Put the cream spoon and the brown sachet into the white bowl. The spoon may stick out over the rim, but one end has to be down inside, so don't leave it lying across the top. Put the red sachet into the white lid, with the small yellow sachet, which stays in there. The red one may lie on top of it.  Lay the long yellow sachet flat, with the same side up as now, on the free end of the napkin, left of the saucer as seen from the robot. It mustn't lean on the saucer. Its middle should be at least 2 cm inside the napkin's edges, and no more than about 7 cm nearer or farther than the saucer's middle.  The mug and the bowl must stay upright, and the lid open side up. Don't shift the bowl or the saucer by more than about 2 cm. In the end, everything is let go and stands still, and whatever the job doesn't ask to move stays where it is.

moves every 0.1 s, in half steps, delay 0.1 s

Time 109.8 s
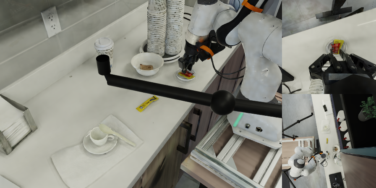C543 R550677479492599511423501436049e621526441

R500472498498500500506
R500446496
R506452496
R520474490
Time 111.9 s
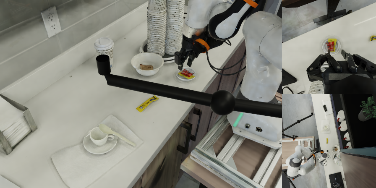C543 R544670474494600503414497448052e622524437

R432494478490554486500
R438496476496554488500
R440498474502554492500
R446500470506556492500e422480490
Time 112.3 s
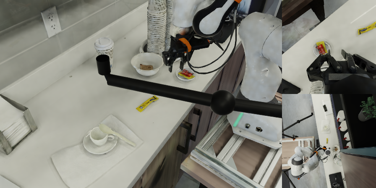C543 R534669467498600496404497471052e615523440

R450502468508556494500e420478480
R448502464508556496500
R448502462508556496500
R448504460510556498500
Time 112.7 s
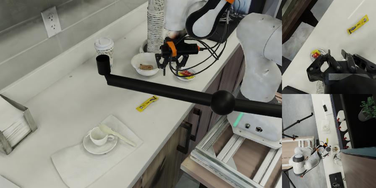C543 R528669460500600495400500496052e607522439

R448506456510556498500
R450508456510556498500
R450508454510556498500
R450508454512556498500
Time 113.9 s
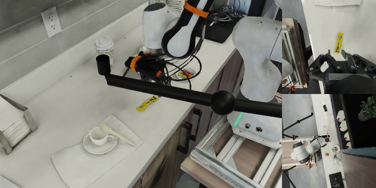C543 R510671431501600491426507566052e580518418

R466542514522516502500e393528355
R478548528522508500500
R486546538520502500500
R486536540516502500500
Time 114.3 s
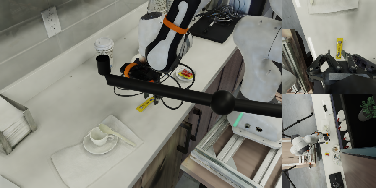C543 R508677428501600495430505571052e570519403

R482526536512500502500
R482520532510500502500
R482520528510500504500
R484522528510500504500
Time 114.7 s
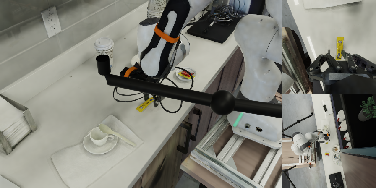C543 R507681429502600495430505572052e564522399

R486524528510500502500
R486520528512500502500
R486514528512500502500
R490512528512500502500
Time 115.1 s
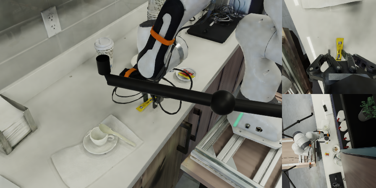C543 R507682429501600495430504572052e562523399

R492510526510500500500
R494510526510500500500
R494510526510502500500
R494510524510500500500
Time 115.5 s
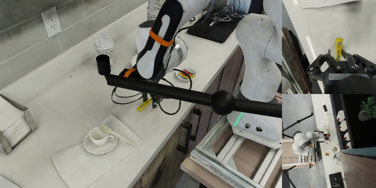C543 R506683430501600497430503572052e561524398

R494506516508500500500
R494502508
R494498500
R496496496
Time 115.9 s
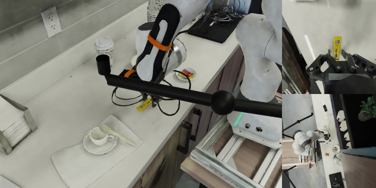C543 R506684433502600501430501571052e559525396

R498496494
R500496494
R502496494
R502496494
R502496494
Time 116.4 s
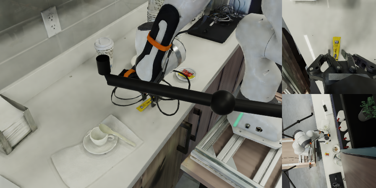C543 R505684433501600501430500571052e559525396

R502496496
R502496498
R504498500
R504498500
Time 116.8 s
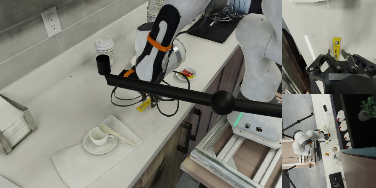C543 R505684432501600501430500572052e559525396

R504498500
R504498500
hold
hold
hold
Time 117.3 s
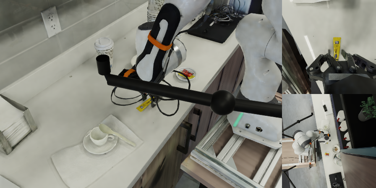C543 R506683432501600500431501572052e559525396

hold
hold
hold
hold
R500500502500500500463
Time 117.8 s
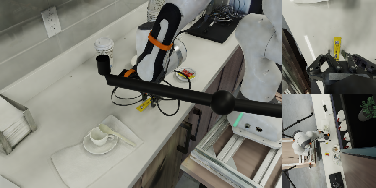C543 R506683432501600500430501572052e559525397

R500500502500500500463
R500500502500500500467
R500502500500500500477
R500502500500500500488
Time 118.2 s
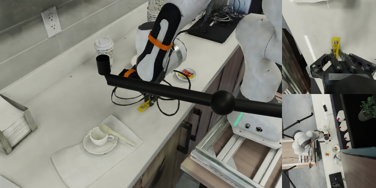C543 R506683432501600500430500572023e559525397

R500502500500500500492
R500502500500500500493
R500502500500500500493
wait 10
R500476500500502500478
R498450498
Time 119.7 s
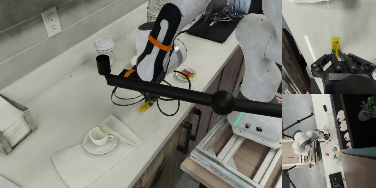C543 R506683432501600501430500572022e561524397

R486430482498490500490
R480420454494482500490
R472428426490472500490
R468440414488468498490
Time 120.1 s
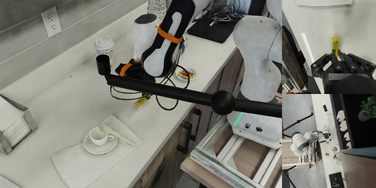C543 R500672430499600504423497563022e569520400

R466452410488466496490
R460458418492466496490
R452456426496464496490
R448456432498462496490
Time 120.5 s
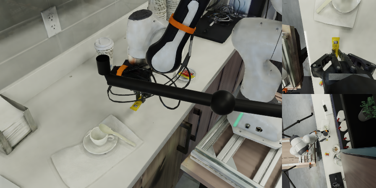C543 R495668419498600500414498550022e574518404

R446454432500460496490
R446454432500458494490
R446456432500456494490
R446458434502456494490
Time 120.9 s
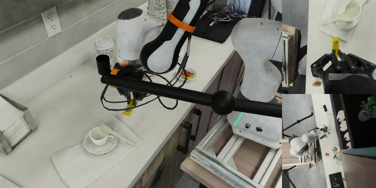C543 R487662409498600499406498533022e575518403

R444466434502458496490
R444472434504458494490
R442482436504458494490
R440490438506458494490
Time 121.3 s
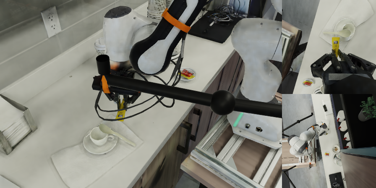C543 R480658397497600497401498513022e573519398

R438496440506458494490
R438500440508458494490
R438502440506458494490
R438502438506458494490
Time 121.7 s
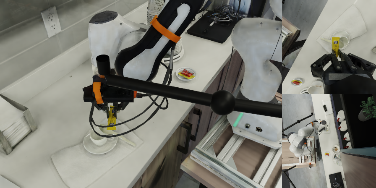C543 R470657386497600498401497490022e568522388

R438504436506456494490
R436504436506456494490
R436506434504458494490
R436510432504458492490
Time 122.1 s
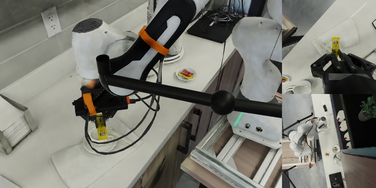C543 R463657377497600498404497472022e564526383

R436518432504458492490
R438524432506458494490
R440538434506456494490
R442548426504456494490
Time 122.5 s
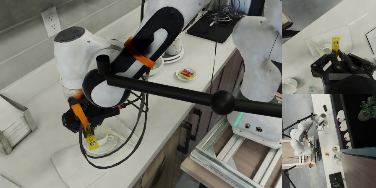C543 R455659371497600499411497455022e559530378

R500500500500500500490
R500500500500500500490
R498498496
R500498496
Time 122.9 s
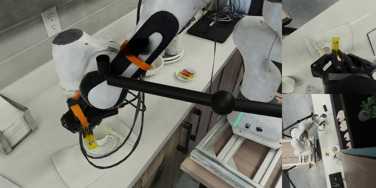C543 R455660373498600499410497456022e557531379

R500498496
R500498496
R500498496
R500498496e494492526
R500498496e486488554
R500496498e480484582
R500490504
R500488506
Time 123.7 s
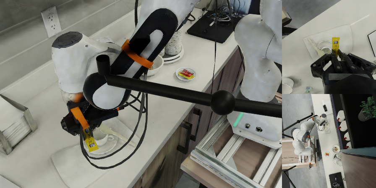C543 R455660372498600499411498455022e555530384

R502492502
R508504494
R512512492
R510512498
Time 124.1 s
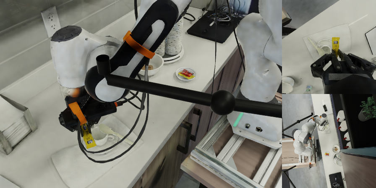C543 R454659372497600498411497455022e555529389

R502508506
R496504508
R494500506
R496500502
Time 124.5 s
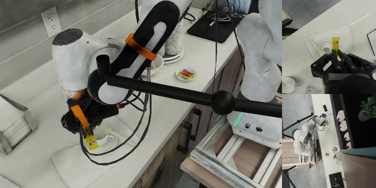C543 R455659372498600499410498456022e555529389

R496500498
R496500498
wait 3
R488510490496490504490
R478520482490482508490
R472530476486474510490
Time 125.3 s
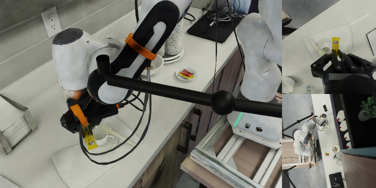C543 R453660371495600497413494451022e554530389

R470540474482470510490
R470544474480468510490
R468544474480468510490
R470544474480468510490
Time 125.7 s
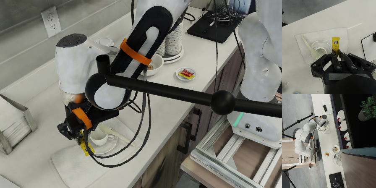C543 R450664367491599489420486441022e551532390

R470546474480468510490
R472550474484478506490
R476552478490486504490
R478550480494492502490
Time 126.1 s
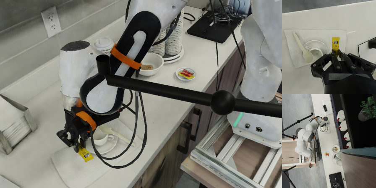C543 R448670365489598481429479433022e546535392

R480544480496496502490
R484530484
R486526488
R488524490
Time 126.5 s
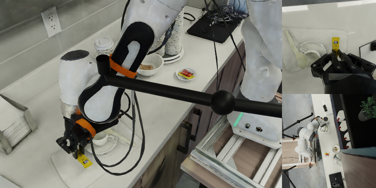C543 R446675363489597480429479432022e543538391

R490524492
R490526492
R492528492
R492526492
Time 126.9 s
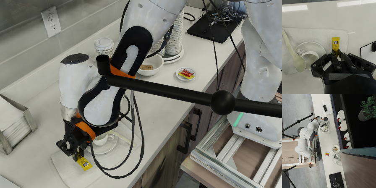C543 R446677362489597480429478432022e541539390

R492520494
R490514496
R490510496
R492508496
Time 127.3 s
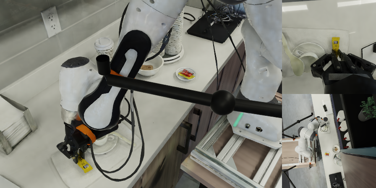C543 R446679361489597480430478432022e540541390

R494508498
R496506498
R498504498
hold
